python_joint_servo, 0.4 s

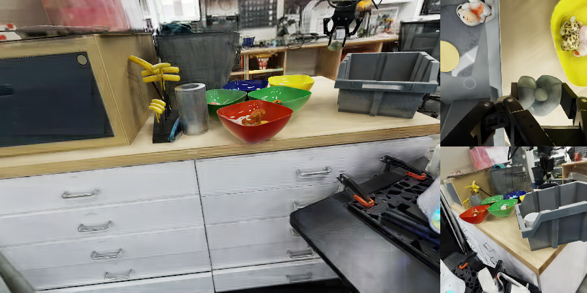R joints -11 13 -15 -100 7 117 28, 591 -259 223, 9 3 -100, 84 53 9, 49. Camera -96 574 309, 82 -33 -48, -41 -91 -8
arm.servo_j([-0.189, 0.225, -0.267, -1.737, 0.121, 2.043, 0.486])
arm.gripper.move(0.049)

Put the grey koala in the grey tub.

arm.servo_j([-0.266, 0.159, -0.290, -1.724, 0.098, 1.902, 0.130])
arm.gripper.move(0.008)
